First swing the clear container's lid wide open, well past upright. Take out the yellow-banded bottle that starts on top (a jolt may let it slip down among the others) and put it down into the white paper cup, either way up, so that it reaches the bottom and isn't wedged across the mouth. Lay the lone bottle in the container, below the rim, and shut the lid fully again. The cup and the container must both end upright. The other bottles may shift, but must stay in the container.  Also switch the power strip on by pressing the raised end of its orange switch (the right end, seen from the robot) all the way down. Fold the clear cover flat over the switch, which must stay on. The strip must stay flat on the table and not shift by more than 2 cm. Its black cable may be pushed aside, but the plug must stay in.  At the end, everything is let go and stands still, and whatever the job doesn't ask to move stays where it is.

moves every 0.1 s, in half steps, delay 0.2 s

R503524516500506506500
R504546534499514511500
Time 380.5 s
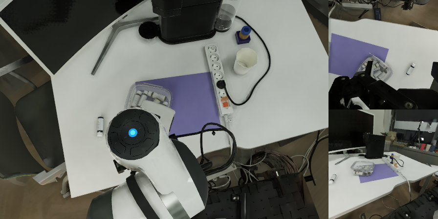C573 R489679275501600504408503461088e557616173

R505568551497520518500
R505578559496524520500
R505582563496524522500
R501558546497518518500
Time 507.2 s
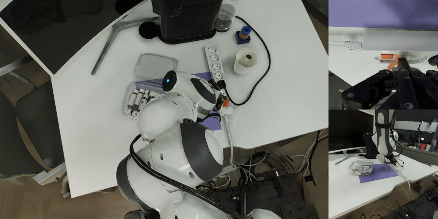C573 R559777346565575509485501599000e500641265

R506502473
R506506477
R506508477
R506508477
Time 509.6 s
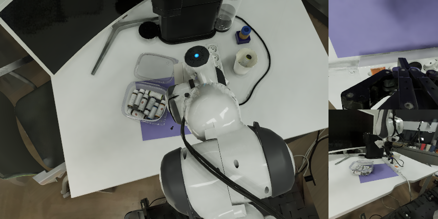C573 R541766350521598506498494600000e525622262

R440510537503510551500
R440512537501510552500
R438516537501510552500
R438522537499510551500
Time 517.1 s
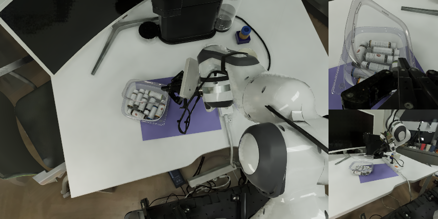C573 R496759348424562516521500598000e556625268

R464514438488500439500
R476520449491500448500
R488526462494502458500
R506520477496504472500
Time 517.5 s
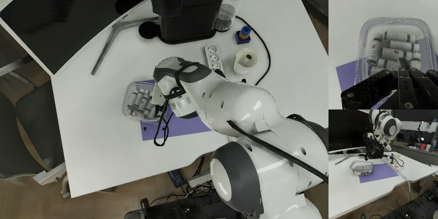C573 R486762339444582511520501598000e543621264

R515522487498504480500
R517524495497502484500
R515526495498502486500
R511522497498502488500
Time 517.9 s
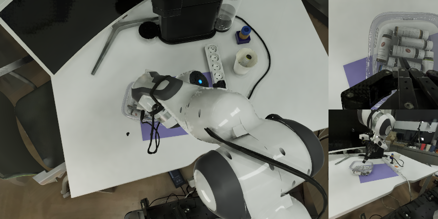C573 R483765335455589509521501598000e537620263

R506522498500502487500
R504520501500500487500
R502520501500500487500
R501520502501500489500
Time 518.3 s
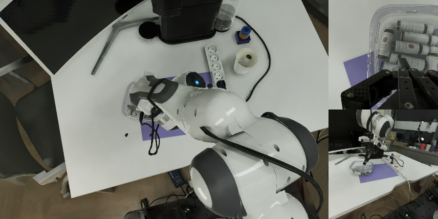C573 R483769334458591507521502598000e535622265

R499518504502502491500
R502512508502502491500
R503506511502502493500
R505504511502500493500
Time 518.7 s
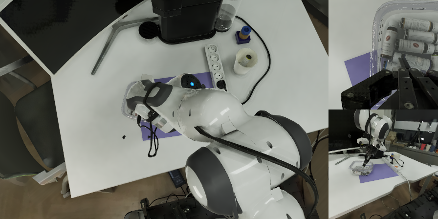C573 R483771333461592507521502598000e534623265

R505504511
R505504509
R505504509
R506504505
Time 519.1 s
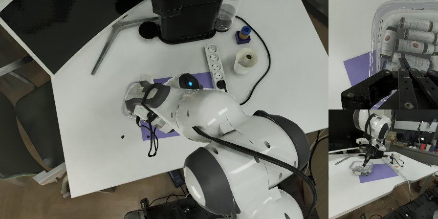C573 R483771333462592507521501598000e533623265

R505504503
R504504501
R502504501
R502504499
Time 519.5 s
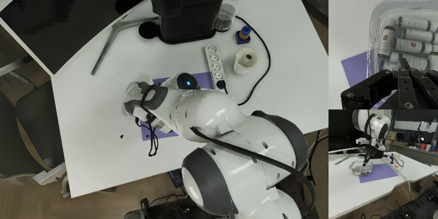C573 R483771334464593508521500598000e532623265

R502504499
R500504500
R500504500
R503478497
R505452494
R514418490499500496540
R517388480496500495540
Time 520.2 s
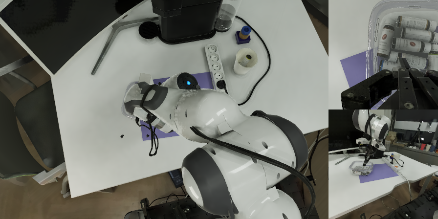C573 R484771335465593508521500598000e532622265

R527352465494500487540
R535330450494500481540
R528362448495500485540
R530368441493500485540
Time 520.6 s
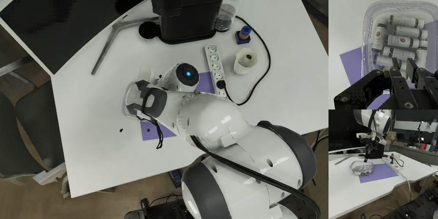C573 R487760337470595507521499598024e532617257

R536376439493500483540
R532408448494500487540
R521436458496500493534
R511464461496500499526
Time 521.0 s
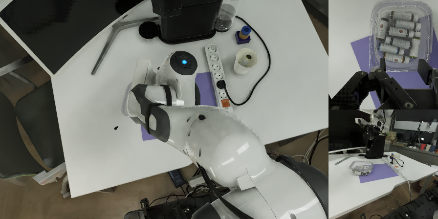C573 R491743334478597506521499598058e535610242

R506482465496500499517
R503486470496500499508
R502484472
R499482477
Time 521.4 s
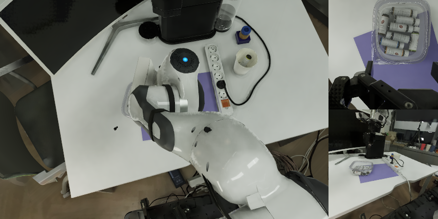C573 R493739332480598506522499598088e536608237

R501484483
R501488489
R501496496
hold
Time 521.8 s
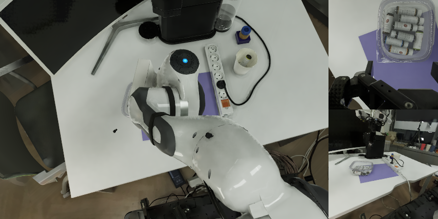C573 R493737329480598504521500598088e537607235

R499504502
R497504505
R497504505
R497504505
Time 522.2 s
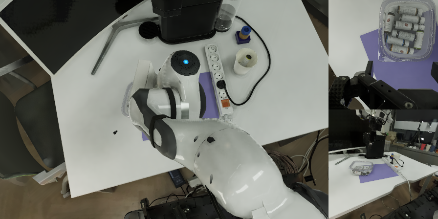C573 R493736328480598504521500598088e537607233

R497504505
R497504505
R497504505
R497504505
R497502505
R498500507
R496498507
R498498507
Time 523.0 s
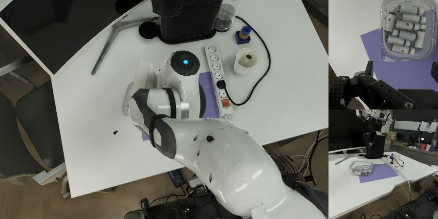C573 R493737328481598504521501598088e537607234

R497498505
hold
hold
hold
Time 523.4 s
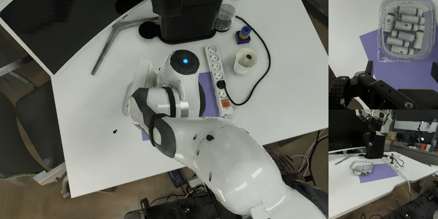C573 R493736329480598504521500598088e537607234

hold
hold
hold
hold
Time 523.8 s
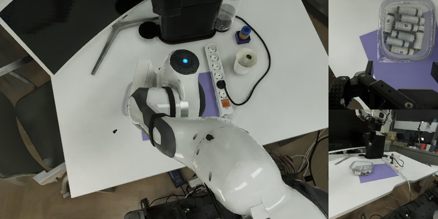C573 R493736329480598504521500598088e537607234

hold
hold
hold
hold
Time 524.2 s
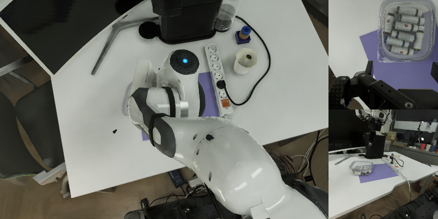C573 R492736329480598504521500598088e537607234

hold
hold
hold
